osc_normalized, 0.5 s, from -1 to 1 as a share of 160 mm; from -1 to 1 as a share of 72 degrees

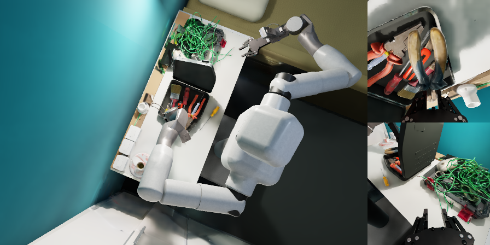R 184 -434 137, 61 61 -50, 71 -71 0, 30. L 389 -18 75, 25 -18 -95, 60 80 1, 20. Camera 233 152 1397, 5 -11 -99, -90 -43 0

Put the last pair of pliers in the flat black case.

[0.000, 0.000, 0.000, 0.000, 0.000, 0.000, 0.16, -0.085, -0.358, -0.002, -0.001, 0.001, -0.431, 1.00]
